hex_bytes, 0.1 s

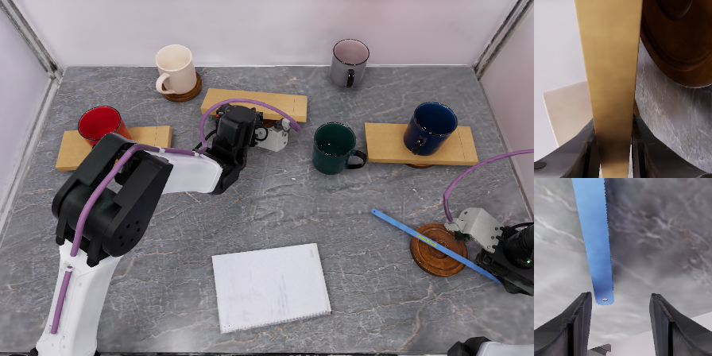R 453 689 172, 2 100 1, 57 -2 82, 37. L -93 665 555, 6 36 93, -5 93 -36, 16. Camera 718, 0 87 49, 100 1 0

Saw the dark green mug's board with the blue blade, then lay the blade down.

8008008008008008009407DC70C75A7C4811814FFF
